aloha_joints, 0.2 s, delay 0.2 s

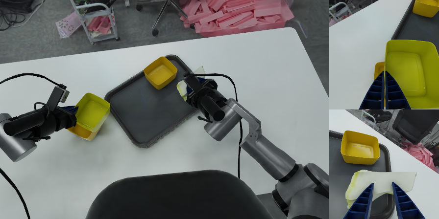R joints -26 -39 32 -100 -10 47 -80, 537 -176 127, 79 17 -60, 46 -80 39, 36. L joints -55 84 -80 -103 56 17 63, 465 286 137, 57 -30 -76, -49 -87 -2, 2. Camera 120 -21 904, 38 -4 -93, -9 -100 0
[-0.963, 1.467, -1.393, -1.796, 0.983, 0.291, 1.094, 0.02, -0.453, -0.675, 0.557, -1.746, -0.181, 0.829, -1.398, 0.35]

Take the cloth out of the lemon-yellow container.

[-0.968, 1.483, -1.416, -1.786, 1.019, 0.262, 1.131, 0.00, -0.454, -0.683, 0.536, -1.729, -0.213, 0.826, -1.384, 0.30]
